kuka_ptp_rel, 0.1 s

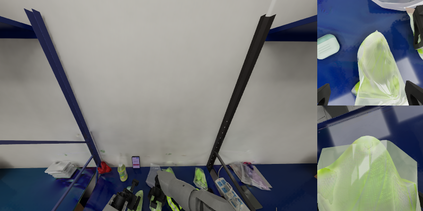R joints -39 -1 80 33 34 39 62, 450 80 26, -41 14 -90, 32 95 0, 88. L joints -13 25 -13 -97 8 53 14, 446 243 131, 39 -16 -91, -39 -92 -1, 89. Torso joints -38. Base. Camera 146 61 1008, 91 0 -42, 1 -100 0

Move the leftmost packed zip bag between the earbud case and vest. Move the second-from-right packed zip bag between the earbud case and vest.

R: PTP_REL {A1 0.02, A2 -1.42, A3 -0.46, A4 3.65, A5 -0.89, A6 -1.30, A7 2.66}
R: GRIP(90.0)
L: PTP_REL {A1 0.01, A2 -0.08, A3 -0.09, A4 0.00, A5 0.00, A6 0.14, A7 0.00}
L: GRIP(89.9)
